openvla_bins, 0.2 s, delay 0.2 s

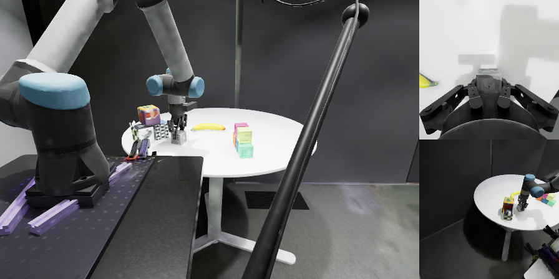R -145 -20 1168, 0 94 35, -42 32 -85, 50. Camera 436, 0 -93 -36

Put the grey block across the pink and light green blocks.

128 119 125 128 128 128 32
